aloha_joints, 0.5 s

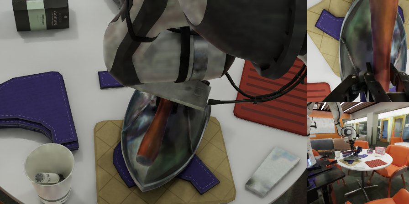R joints 14 30 -5 -127 6 160 25, 550 78 129, 5 0 -100, 37 93 1, 31. Camera -14 191 871, 60 -9 -79, -5 -100 8
[0.249, 0.516, -0.095, -2.221, 0.098, 2.786, 0.440, 0.36]

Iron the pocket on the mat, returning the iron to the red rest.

[0.091, 0.488, -0.089, -2.115, 0.093, 2.646, 0.243, 0.00]
